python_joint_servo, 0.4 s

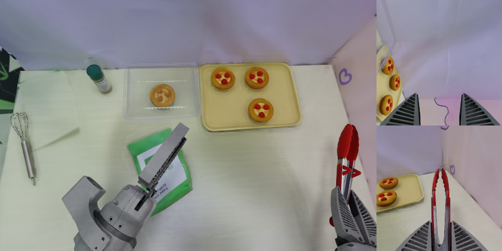R joints -138 0 7 -164 19 -33 -18, 343 -326 108, 84 -23 -48, -30 -95 -7, 26. L joints 102 2 -10 -133 -108 43 16, 467 43 216, 79 -61 0, 0 0 100, 63. Camera 361 58 625, 30 -7 -95, -6 -100 6
right.servo_j([-2.403, 0.008, 0.128, -2.863, 0.333, -0.580, -0.318])
right.gripper.move(0.026)
left.servo_j([1.788, 0.041, -0.182, -2.324, -1.890, 0.743, 0.271])
left.gripper.move(0.063)

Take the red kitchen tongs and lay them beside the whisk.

right.servo_j([-2.280, 0.015, 0.107, -2.757, 0.612, -0.605, -0.304])
right.gripper.move(0.000)
left.gripper.move(0.064)
